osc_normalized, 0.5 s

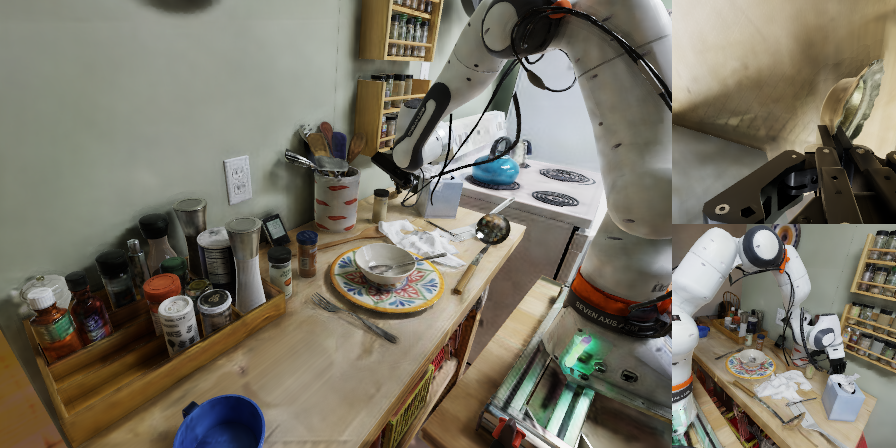R 634 -283 66, 27 -33 -91, 95 -6 30, 7. Camera 21 661 468, 63 -64 -45, -70 -71 4

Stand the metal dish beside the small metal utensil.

[0.001, 0.003, 0.004, 0.000, 0.000, 0.000, 1.00]
